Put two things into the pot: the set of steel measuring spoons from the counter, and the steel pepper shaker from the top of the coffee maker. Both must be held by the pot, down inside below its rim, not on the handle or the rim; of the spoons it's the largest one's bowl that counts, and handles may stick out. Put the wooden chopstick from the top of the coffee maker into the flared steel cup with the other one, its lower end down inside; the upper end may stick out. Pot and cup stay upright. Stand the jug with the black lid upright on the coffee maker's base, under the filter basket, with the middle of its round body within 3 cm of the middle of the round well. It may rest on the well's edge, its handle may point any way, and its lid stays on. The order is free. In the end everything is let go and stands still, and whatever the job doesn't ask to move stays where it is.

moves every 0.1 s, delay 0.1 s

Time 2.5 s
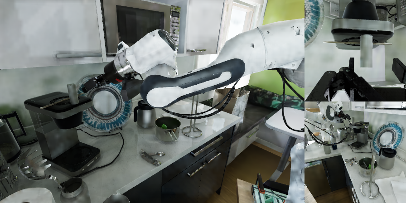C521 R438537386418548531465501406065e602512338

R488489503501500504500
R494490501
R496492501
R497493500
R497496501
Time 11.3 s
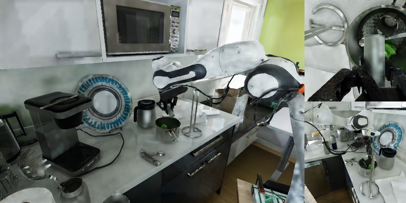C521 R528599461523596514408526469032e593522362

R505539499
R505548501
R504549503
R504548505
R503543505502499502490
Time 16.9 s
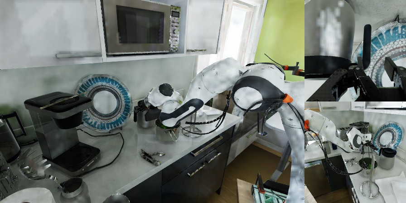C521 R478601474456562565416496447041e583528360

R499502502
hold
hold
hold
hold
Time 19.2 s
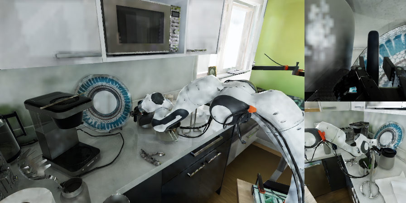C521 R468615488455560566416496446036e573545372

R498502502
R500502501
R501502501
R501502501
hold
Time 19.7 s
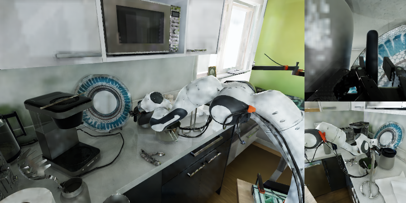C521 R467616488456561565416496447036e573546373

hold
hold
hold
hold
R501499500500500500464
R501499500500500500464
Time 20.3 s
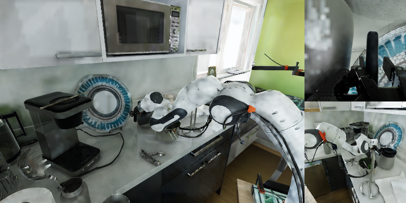C521 R467616488456562565416496447035e573546373

R501500500500500500467
R499500498500500500477
R498499497500500500478
R498499497500500500478
R498499497500500500478
R498500497
R497487492
R496475486
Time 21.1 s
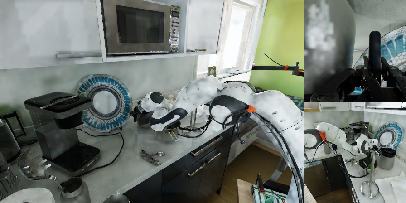C521 R468616489456562565415496447022e573546373

R495459479500499500490
R495443473500498501490
R495427468501495501490
R497419465501492500490
R498416462502488500490
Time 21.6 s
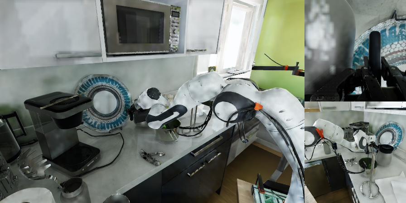C521 R462607481454563563417494445022e575541370

R498418460502485500490
R498421458503483500490
R498423458503482499490
R497429456503482499490
R496433454504481500490
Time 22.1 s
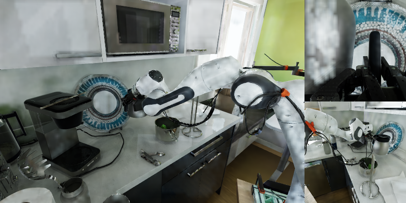C521 R456584465444563553428493431022e584530366

R496443453504481500490
R496452453505481500490
R497464454505481500490
R497472455505481501490
R498482456505482501490
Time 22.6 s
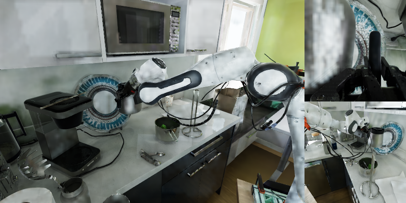C521 R449572446433564537446492416022e591524364

R499489458505482502490
R498497459506483502490
R497502460506483503490
R495508463507484503490
R491512465507484505490
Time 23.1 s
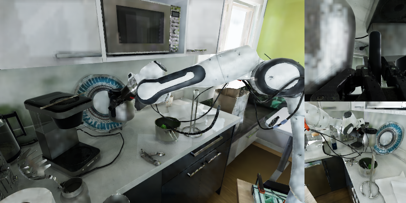C521 R445578426427566517469491405022e594523364

R486519470507485506490
R482524474506486507490
R481525482505488507490
R480524487505490507490
R482516495505493508490
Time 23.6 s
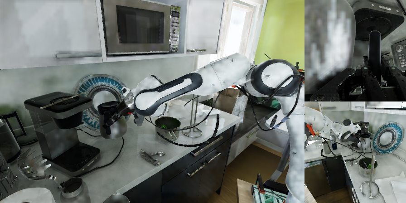C521 R440594409426567501491491401022e593527370

R483508500506495508490
R487495506506498508490
R489484511506501507490
R491476514506502507490
R492472515507502507490
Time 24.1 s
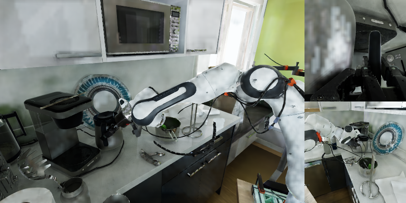C521 R437605404425566494499489401022e590532375

R492471515507502507490
R492472514507502507490
R494476512506502506490
R497484508504502504490
R500493505
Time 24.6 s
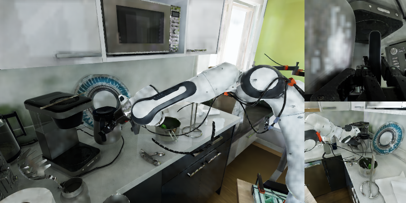C521 R435599407422562498498494400022e590532375

R502499502
R503501500
R503501500
R503501500
R498507495
R494512491
R488517486
R484520483500500500490
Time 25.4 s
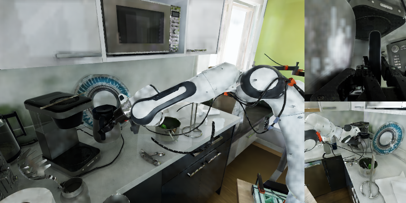C521 R434599407421561499497496400022e589533375

R479519481
R476518481
R472514481
R468509482498502502490
R466506481498502502490
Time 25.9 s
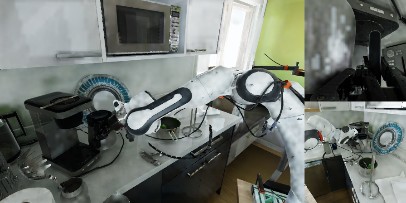C521 R429604399422562499498497400022e584534372

R465504481499503502490
R464505481499503501490
R464505481
R464506480
R463507478
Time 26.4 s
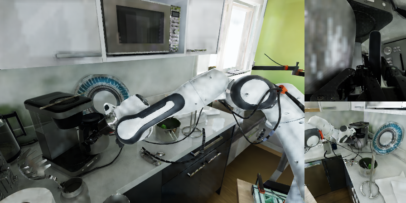C521 R420604392421562501495496400022e576537366

R461505473
R461503472
R465503478
R469504484499501500490
R471504487
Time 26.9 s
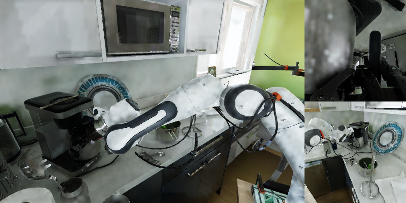C521 R411605382420561501496496400022e569541360

R473504487
R475506488
R477508489
R482508493
R486508496
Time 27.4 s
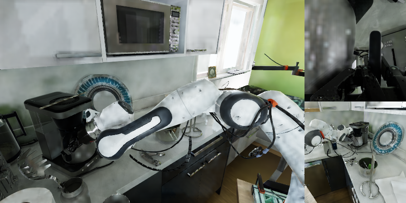C521 R405605378420560501495495400022e564545357

R490508499
R492508500
R493508500
R493508500
R494508499
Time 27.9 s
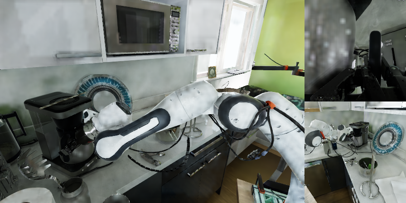C521 R403605377420560501495495400022e563546356

R495508499
R498507499
R499504500
R501504500
R502503500
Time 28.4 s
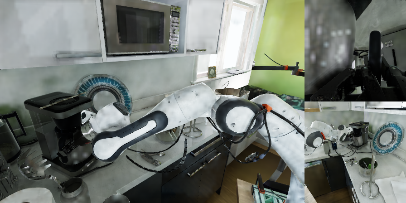C521 R401606377420560502495496400022e561549355

R503503500
R503504500
R503503500500500499514
R503503500500500499514
R503503500500500499514
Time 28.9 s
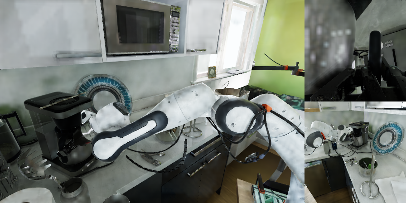C521 R401606377420560501495496400025e561549355

R503505501499501499508
R504507502
R504507502
R514503501
R523499499
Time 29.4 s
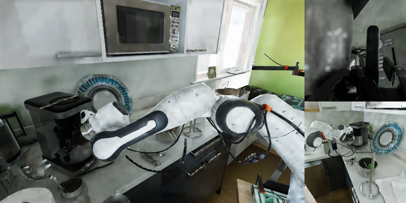C521 R400605377420560501495496400036e561548355

R531494498
R537488497
R545483492
R550481488
R562480480
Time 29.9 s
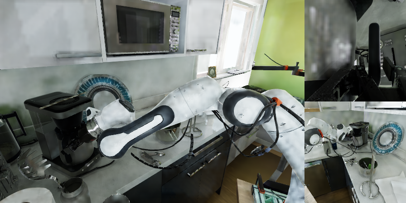C521 R408602378420560503494496400036e567541356

R571480473
R581488481498503492500
R588497492497506486500
R585510509495511480500
R579519521492514476500
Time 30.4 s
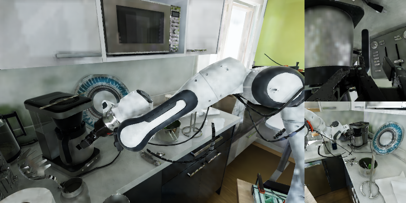C521 R428595376424564504489493401036e582525353

R572525530491516475500
R564526531491517475500
R559528530491516475500
R555528529491516475500
R551526528491516475500
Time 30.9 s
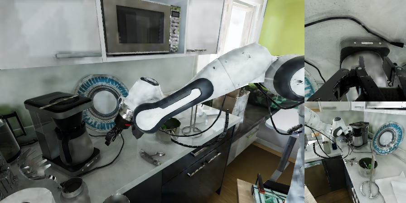C521 R453603392449586509466490407036e592518348

R547524529491516476500
R544523529491515476500
R542524530490515476500
R535525528491514478500
R529526527491513480500
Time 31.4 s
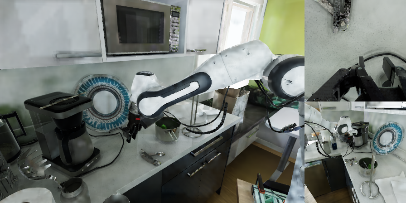C521 R475611407480598507443494418036e592518351

R520523520493510484500
R513520515494507487500
R503514506496504491500
R497510499497501495500
R493507494498499497500
